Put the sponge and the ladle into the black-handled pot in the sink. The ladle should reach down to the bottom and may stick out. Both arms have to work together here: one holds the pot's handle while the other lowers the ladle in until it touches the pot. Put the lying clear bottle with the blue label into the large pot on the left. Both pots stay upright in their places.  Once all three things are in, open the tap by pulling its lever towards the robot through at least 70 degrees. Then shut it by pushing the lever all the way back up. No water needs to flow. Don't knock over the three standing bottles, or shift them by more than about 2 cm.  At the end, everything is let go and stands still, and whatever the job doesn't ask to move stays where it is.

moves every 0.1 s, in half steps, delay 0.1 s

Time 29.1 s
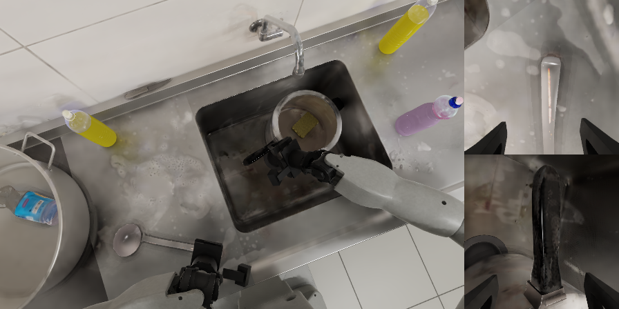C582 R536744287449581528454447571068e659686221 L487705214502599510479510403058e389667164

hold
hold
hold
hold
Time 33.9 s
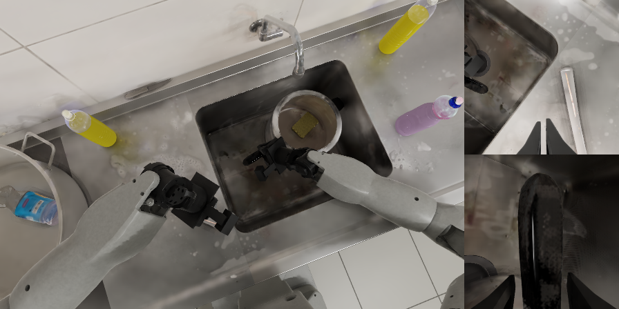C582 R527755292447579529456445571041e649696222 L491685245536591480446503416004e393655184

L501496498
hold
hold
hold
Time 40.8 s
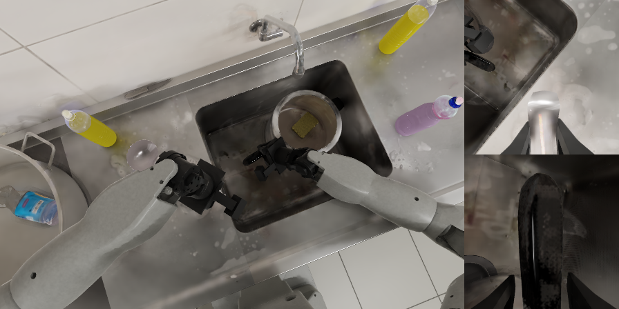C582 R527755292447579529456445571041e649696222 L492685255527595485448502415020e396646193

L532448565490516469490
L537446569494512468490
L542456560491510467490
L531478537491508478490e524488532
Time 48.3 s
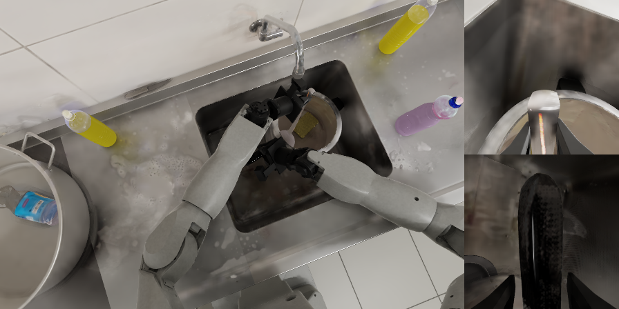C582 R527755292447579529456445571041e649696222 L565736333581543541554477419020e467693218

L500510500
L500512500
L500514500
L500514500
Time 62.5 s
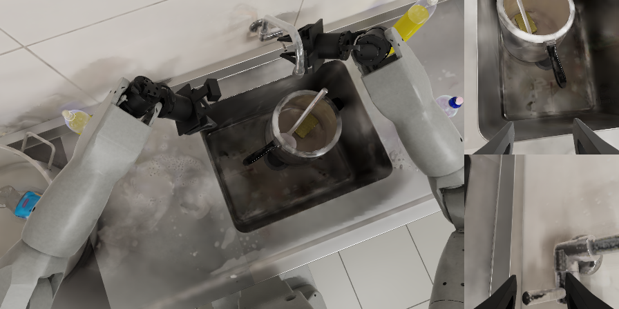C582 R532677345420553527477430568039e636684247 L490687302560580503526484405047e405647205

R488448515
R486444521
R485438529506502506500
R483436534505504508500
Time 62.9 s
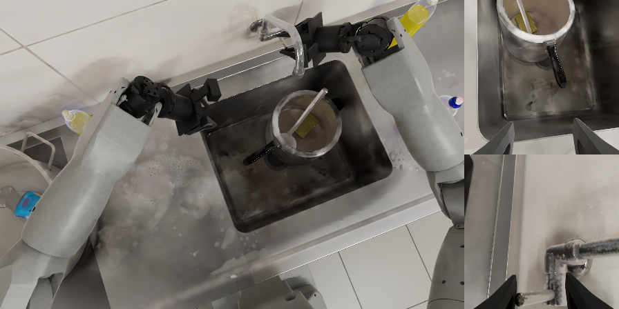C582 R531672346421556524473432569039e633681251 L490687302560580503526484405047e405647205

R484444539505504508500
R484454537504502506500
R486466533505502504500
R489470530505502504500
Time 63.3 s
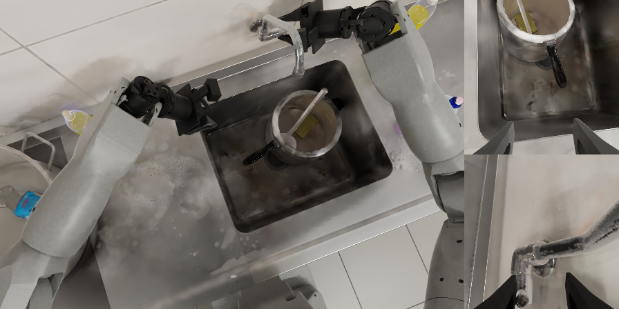C582 R529666351420555526476432569039e629679254 L490687302560580503526484405047e405647205

R489474524505502504500
R490478522505502504500e474500512
R492480523505500504500e475502510
R491484520
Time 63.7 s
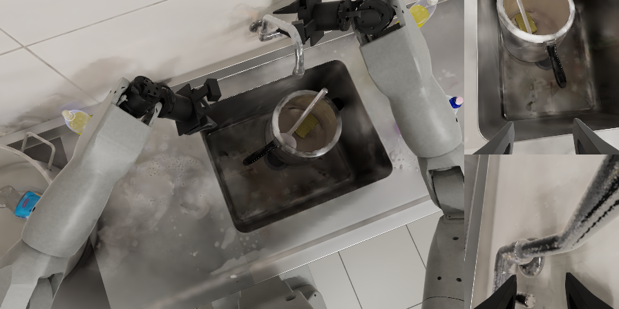C582 R528665354421555527476431568039e626678256 L490687302560580503526484405047e405647205

R491484518
R492484516
R495484515
R495482515504504506500
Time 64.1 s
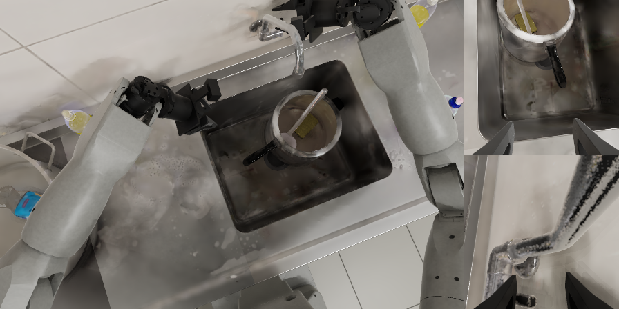C582 R527664356420555525474432568039e623678258 L490687302560580503526484405047e405647205

R495482515504504506500
R495482515504504506500
R495482515504504506500
R495482515504504506500
R495482513504504506500
R495482515504504506500
R502484505504504506500
R511486493504504506500
R530476487504504506500
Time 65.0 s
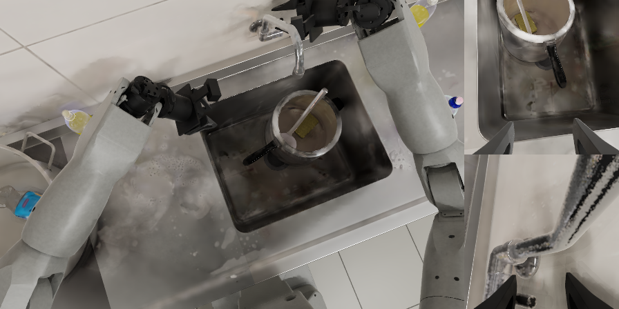C582 R528664355420554526476431568039e625678257 L490687302560580503526484405047e405647205

R547470483
R537472492
R531482490
R527488484
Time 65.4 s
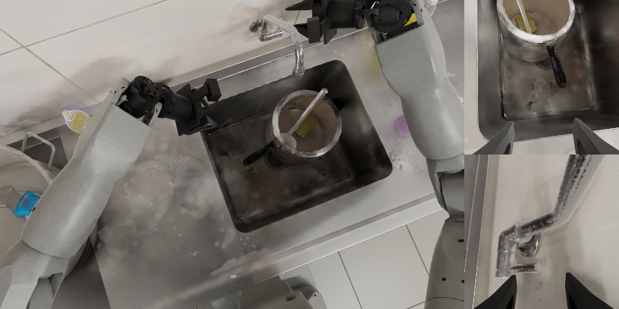C582 R535661354420553528477430568039e630678254 L490687302560580503526484405047e405647205

R524496481
R526498488
R517492495
R506494494504500501533
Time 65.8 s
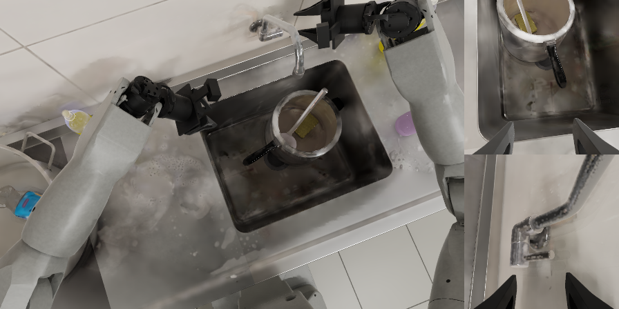C582 R540662351420554528477431569039e635678252 L490687302560580503526484405047e405647205

R498500493503498503533
R498504493503498503521
R501506496
R501502496
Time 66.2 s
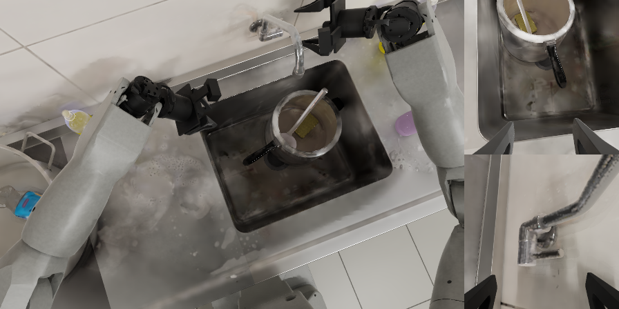C582 R540664349420554527476431568071e636679250 L490687302560580503526484405047e405647205

R499498496
R499492497
R498488499
R497486501
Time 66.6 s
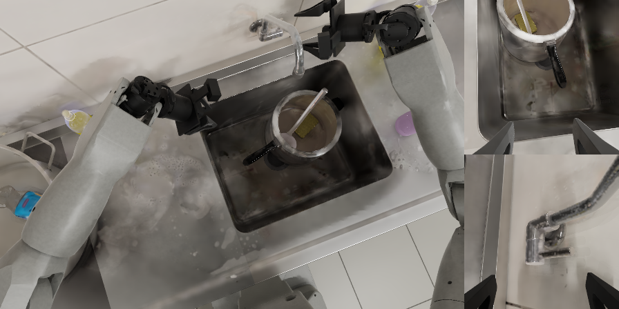C582 R541666348420554527476431568071e637680249 L490687302560580503526484405047e405647205

R497486503
R497486503
R497490501
R498494499
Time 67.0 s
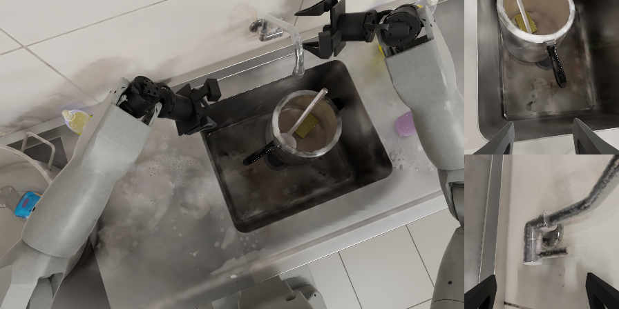C582 R541665349420553528477430568071e637680249 L490687302560580503526484405047e405647205

R498496499
hold
hold
hold
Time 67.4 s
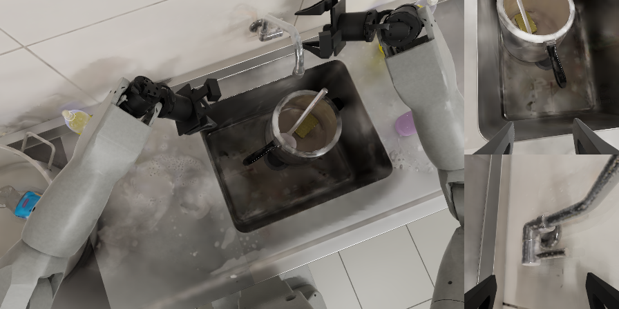C582 R541665348419553528477430567071e637680249 L490687302560580503526484405047e405647205

hold
hold
hold
hold
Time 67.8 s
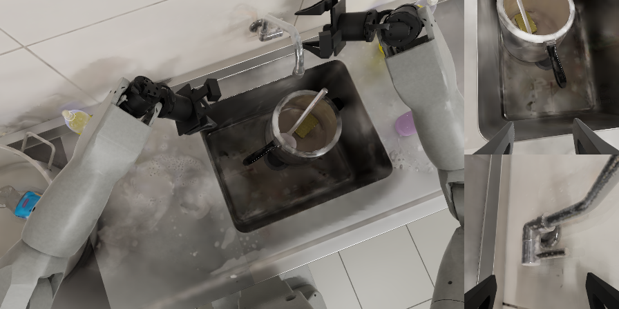C582 R541665348419552528477430567071e637680249 L490687302560580503526484405047e405647205

hold
hold
hold
hold
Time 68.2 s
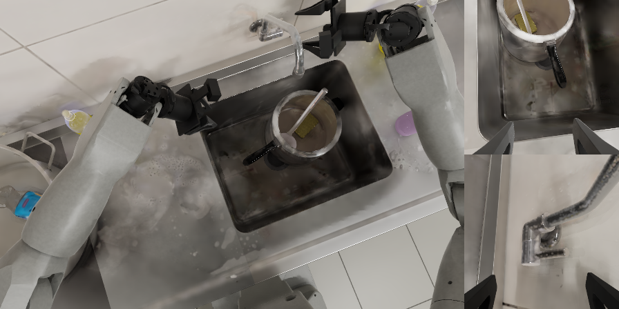C582 R541664348419552528477430567071e637680249 L490687302560580503526484405047e405647205

hold
hold
hold
hold
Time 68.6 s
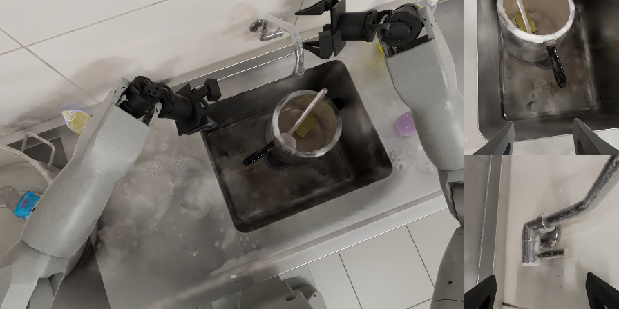C582 R541664348419552528477430567071e637680249 L490687302560580503526484405047e405647205

done
